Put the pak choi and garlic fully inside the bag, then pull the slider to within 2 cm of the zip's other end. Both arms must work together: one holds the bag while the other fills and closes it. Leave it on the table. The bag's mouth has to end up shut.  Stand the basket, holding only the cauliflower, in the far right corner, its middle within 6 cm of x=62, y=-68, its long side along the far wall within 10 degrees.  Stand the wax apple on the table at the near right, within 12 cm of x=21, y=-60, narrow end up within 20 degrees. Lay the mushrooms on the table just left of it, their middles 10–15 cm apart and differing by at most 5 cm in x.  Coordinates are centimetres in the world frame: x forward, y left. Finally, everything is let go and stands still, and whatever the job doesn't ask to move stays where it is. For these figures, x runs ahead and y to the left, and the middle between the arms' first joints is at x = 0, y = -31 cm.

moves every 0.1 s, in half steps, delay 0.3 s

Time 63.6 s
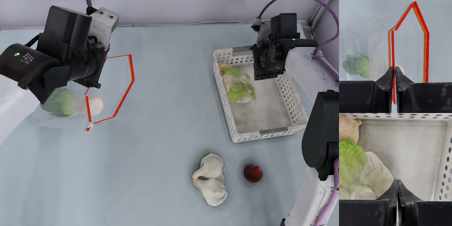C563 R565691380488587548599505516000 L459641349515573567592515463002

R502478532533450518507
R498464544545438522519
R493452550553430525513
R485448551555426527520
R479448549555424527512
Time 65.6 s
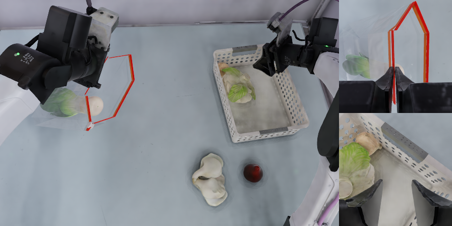C563 R566684390437555554568506573043 L459641349515573567592515463002

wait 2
R496504502488510495493
R494508504478518493493
R488516507463532486484
R484528505449542481487
R478540501437550479484
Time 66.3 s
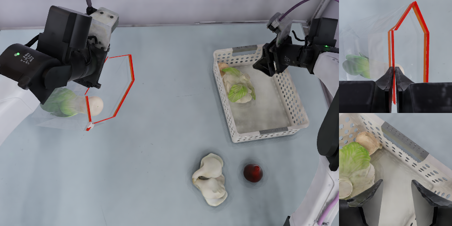C563 R566684390438556554569507572037 L459641349515573567592515463002

R482548493431556478486
R491554486427558478486
R497556478425558478488
R495564474433546485491
R490572465438532493494
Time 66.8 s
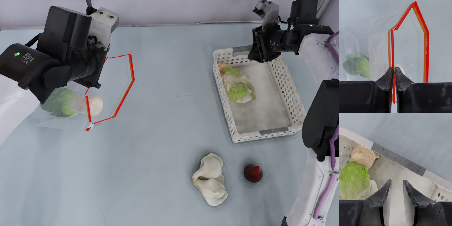C563 R560686396455575549584517552012 L459641349515573567592515463002

R480572455448520499500
R474560457458512502500
R464542454468506498500
R454520460478502497500
R458508454484500493500
